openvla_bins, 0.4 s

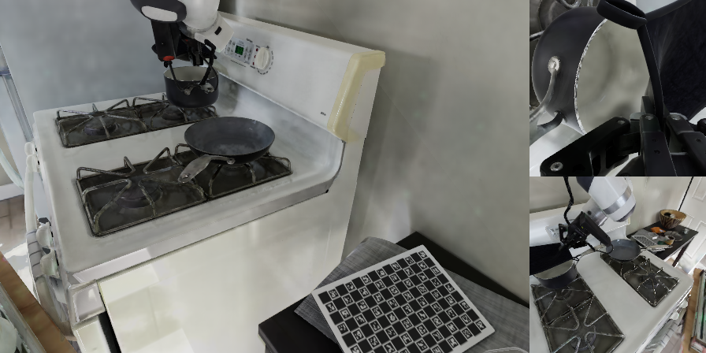R -206 -346 962, -26 11 96, -21 -98 6, 5. Camera 447, 3 -85 -53

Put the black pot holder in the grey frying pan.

128 128 128 128 127 128 1
